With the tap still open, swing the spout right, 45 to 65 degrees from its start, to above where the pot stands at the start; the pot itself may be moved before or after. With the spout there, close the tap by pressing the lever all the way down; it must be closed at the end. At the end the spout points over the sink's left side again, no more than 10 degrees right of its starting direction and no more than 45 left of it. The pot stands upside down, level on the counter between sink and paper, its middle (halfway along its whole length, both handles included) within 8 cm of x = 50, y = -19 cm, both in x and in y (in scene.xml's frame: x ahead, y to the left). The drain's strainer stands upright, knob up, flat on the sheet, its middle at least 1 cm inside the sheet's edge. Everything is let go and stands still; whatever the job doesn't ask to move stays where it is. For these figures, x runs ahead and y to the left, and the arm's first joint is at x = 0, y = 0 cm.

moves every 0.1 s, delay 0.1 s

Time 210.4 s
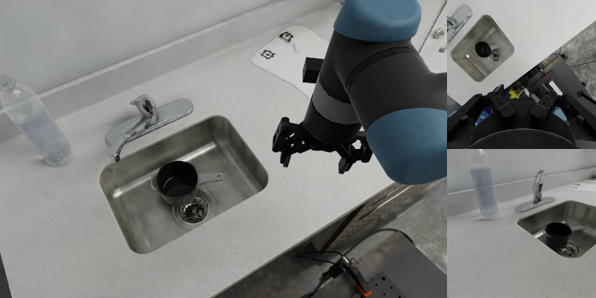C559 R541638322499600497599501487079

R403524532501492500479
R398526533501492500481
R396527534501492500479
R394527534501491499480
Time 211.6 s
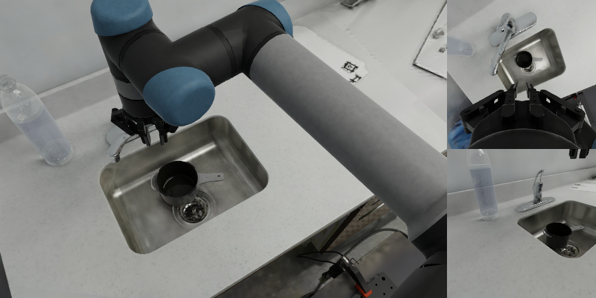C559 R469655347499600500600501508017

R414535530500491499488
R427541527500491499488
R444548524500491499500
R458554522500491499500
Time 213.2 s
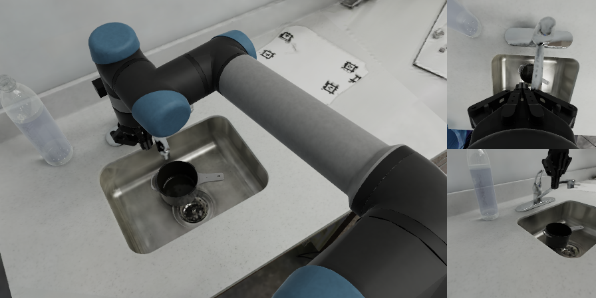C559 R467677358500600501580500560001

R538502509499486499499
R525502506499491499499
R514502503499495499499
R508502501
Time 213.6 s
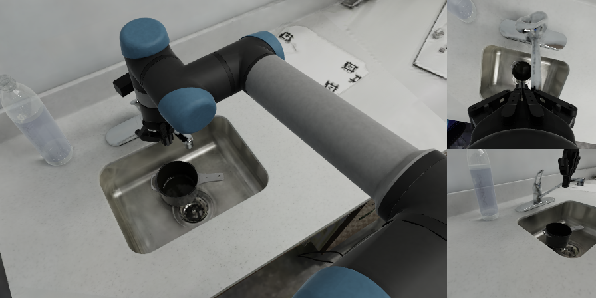C559 R475677361500600501572500569001

R505502499
R504502499
R504502498
R503502498
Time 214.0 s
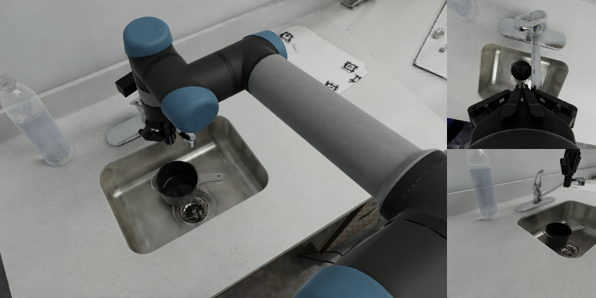C559 R476677361500600500572500570001

R502502498
hold
hold
hold
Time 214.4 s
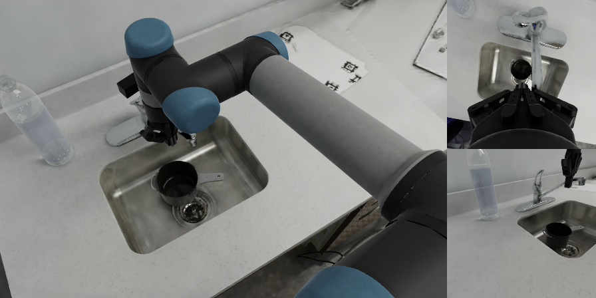C559 R476678361500600500572500570001

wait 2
R497491501
R495482501
R488467505
R481454508500498501499
R469454518500495501499
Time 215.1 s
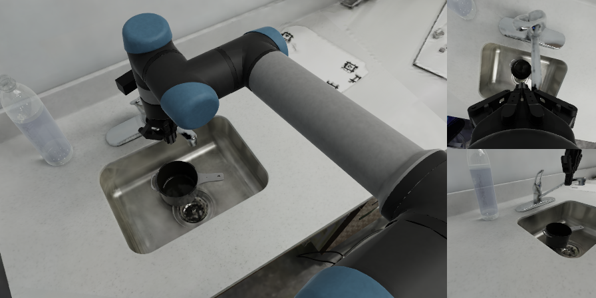C559 R476674361501600500572500569001

R459458526500492501499
R445469540500488500499
R433479550500484500499
R429487555500482500499
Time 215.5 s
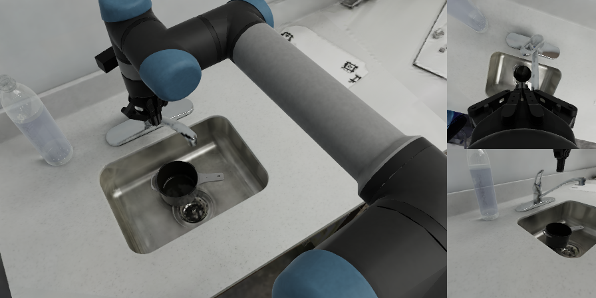C559 R465663368500600500567500574001

R428492556500482500499
R438501547500484500499
R449509538500487500499
R465523525500491500499
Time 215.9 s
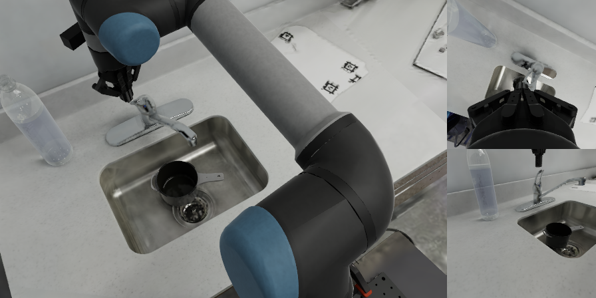C559 R451661380500600500557500582001

R478534515500494500499
R492535505500496500499
R503533497
R512527491
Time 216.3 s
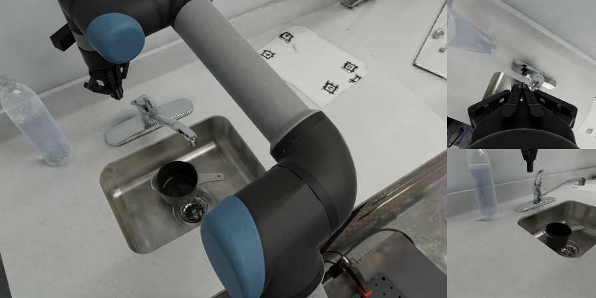C559 R445667385500600500552500585001

R519519486
R522513484
R524510484
R518506488
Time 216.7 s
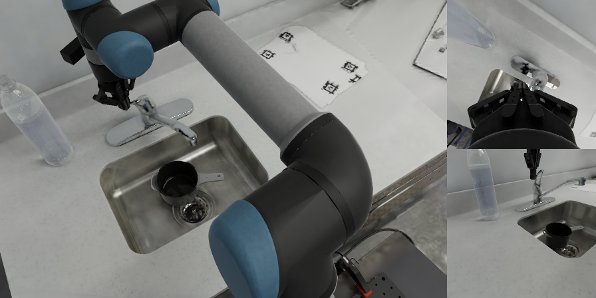C559 R449673382500600499552500586001

R512504492
R507502496
R503500498
hold
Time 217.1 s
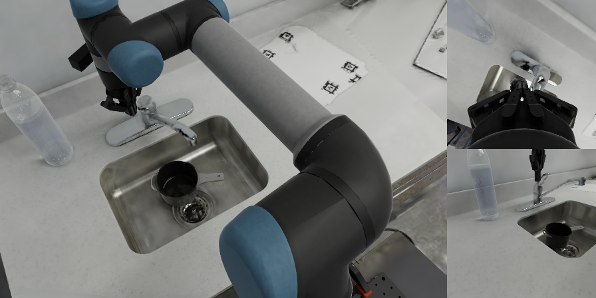C559 R452674379500600499551500586001

hold
hold
hold
R501500501
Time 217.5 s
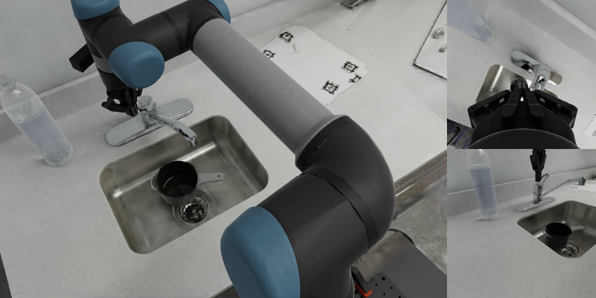C559 R453674379500600500551500586001

R501500500
R502500499
R503501499
R503501498
R503501498
R504501498
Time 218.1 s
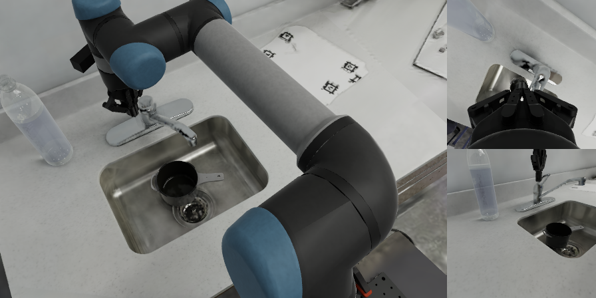C559 R453674379500600500551500586001

R504501498
R504501498
R504501498
R504501498
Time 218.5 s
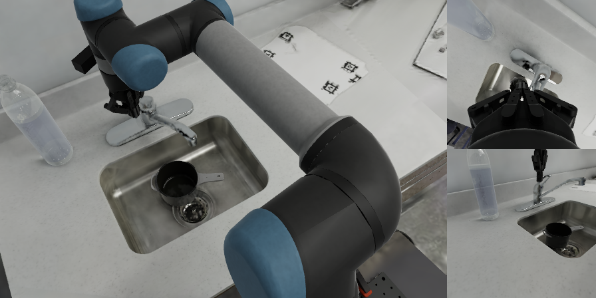C559 R454675378500600500551500586001

R503501498
R503501498
R503501498
R503501499
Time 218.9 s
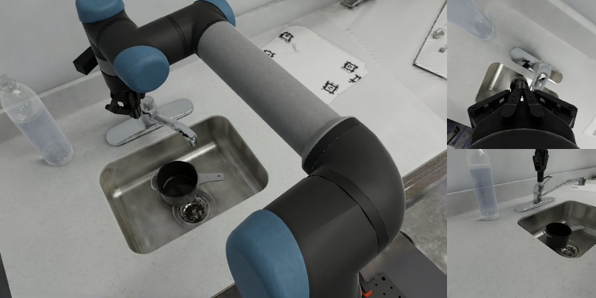C559 R455675378500600500551500586001

R503501499
R503501499
R503501498
R504501498
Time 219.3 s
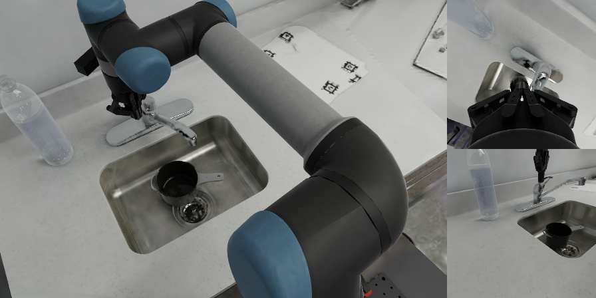C559 R455675377500600500551500586001

R504501498
R505502498
R500500500
hold
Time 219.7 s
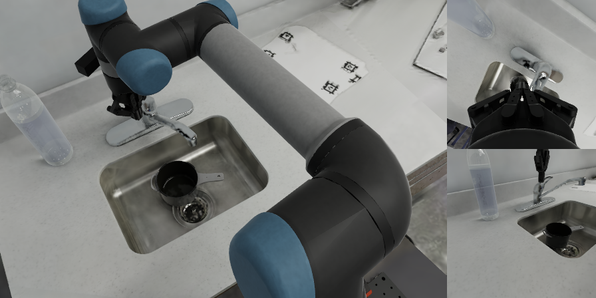C559 R456675377499600500551500586001

R499500501
hold
R499502500
R498495500
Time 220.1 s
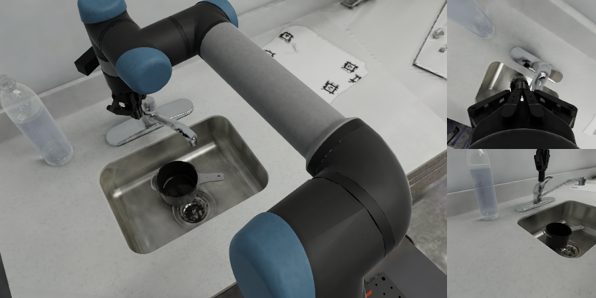C559 R456674377500600500551500586001

R497487501
R497474501500499500499
R498463501
R507462500500496500499
